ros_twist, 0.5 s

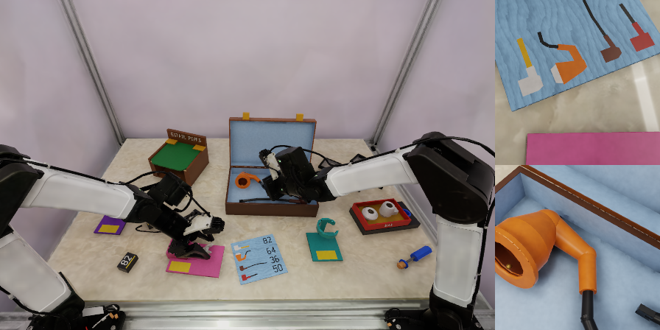R 388 -48 87, 69 41 -60, 55 -83 7, 30. L 183 127 45, -8 -66 -74, -99 12 0, 47. Camera -172 28 638, 76 -1 -65, -1 -100 1

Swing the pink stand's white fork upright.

right_twist: {linear: {x: 0.000, y: 0.000, z: 0.000}, angular: {x: 0.00, y: 0.00, z: 0.00}}
right_gripper: {position: 0.031}
left_twist: {linear: {x: -0.002, y: 0.007, z: -0.007}, angular: {x: 0.29, y: -0.01, z: 0.03}}
left_gripper: {position: 0.048}
